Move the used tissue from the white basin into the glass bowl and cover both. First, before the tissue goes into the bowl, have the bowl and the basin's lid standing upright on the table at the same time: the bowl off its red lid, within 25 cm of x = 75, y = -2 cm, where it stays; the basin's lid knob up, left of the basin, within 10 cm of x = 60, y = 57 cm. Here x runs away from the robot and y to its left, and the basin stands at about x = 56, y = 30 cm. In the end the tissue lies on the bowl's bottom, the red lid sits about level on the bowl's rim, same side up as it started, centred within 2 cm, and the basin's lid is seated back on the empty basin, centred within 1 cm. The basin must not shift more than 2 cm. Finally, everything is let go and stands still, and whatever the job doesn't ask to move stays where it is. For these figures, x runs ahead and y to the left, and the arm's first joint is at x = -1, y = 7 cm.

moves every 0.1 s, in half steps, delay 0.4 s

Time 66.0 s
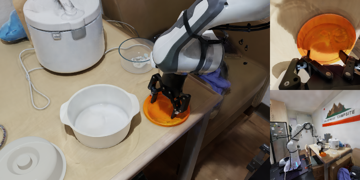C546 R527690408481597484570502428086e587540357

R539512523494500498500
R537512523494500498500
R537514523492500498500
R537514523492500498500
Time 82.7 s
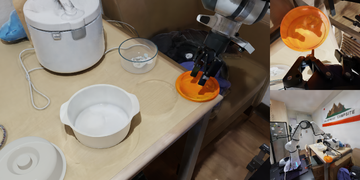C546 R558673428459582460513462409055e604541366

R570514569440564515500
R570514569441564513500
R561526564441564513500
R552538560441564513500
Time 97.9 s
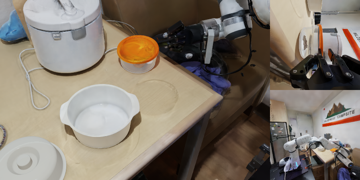C546 R525668475404507474493400499028e611596395

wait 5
R517480507
R532460511
R523436484511494482500
R507418452518488465500
R480420407527482445500
R457426378536478429500
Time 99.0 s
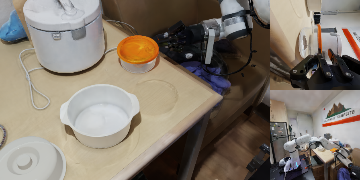C546 R526667476403506475494400499028e611593395

R444440356543476420500
R443452345543476418500
R442464335539480426500
R440474332533484432500
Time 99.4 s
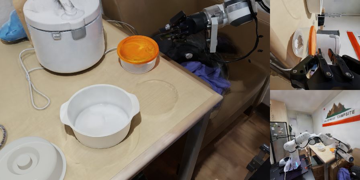C546 R524657472408526471477403488028e607577390

R431492328528488443506
R422506329524490451506
R413514333523492454507
R407518338522492456500
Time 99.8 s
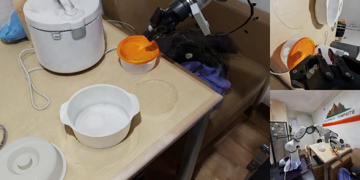C546 R509649452429563470447423463028e595552373

R402516345522492458505
R397514347522492458500
R395512353521492460506
R392512358521494460500
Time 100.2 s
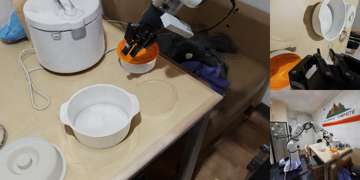C546 R493651427448582475434443451036e586540357

R390514362523494461512
R384512371523494461508
R376518377523494461508
R371524380522492458500
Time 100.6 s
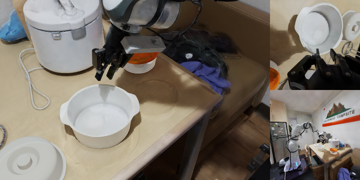C546 R475653402467593482428463441043e578539346

R368534385519494462500
R362542392518496465500
R363550402513498477500
R367554412511502484500
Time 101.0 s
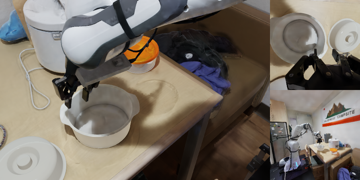C546 R456654375488599493427486433052e565544336

R389550436507502489500
R410544457506504493500
R442530484505504495500
R466518501504504495500
